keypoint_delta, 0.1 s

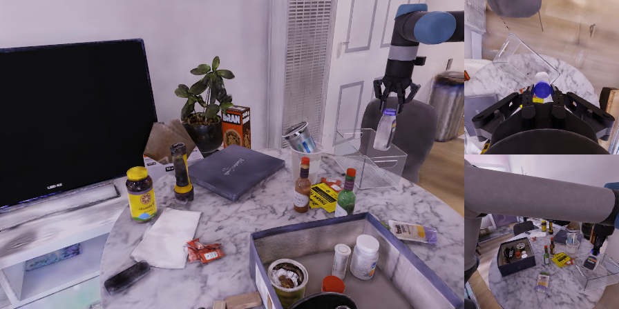R 509 308 932, 0 100 0, 69 0 -73, 36. Camera 582, -1 44 90, 100 3 0

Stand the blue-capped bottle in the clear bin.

R496512496534500481484500533
